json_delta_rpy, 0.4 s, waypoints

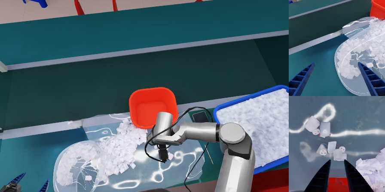R 356 -145 50, 0 0 -100, -1 100 0, 30. L 251 418 207, 76 -31 -57, -40 -92 -4, 102. Camera 142 -36 1115, 42 -7 -90, -16 -99 0

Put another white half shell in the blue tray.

{"right": {"position": {"x": 0.2, "y": 0.9, "z": -25.8}, "rotation": {"roll": 0.0, "pitch": 0.0, "yaw": 0.1}, "grip": 0.30}}
